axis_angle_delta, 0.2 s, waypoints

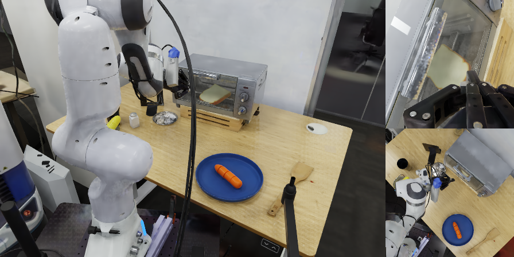R 587 -149 199, 49 -72 -49, -74 -5 -67, 0. Camera -505 -272 736, 82 9 -56, 11 -99 0

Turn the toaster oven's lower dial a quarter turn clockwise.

position: -3.5 -3.7 -1.3; rotation: -0.90 -0.12 0.41 7.3; gripper: 0.0
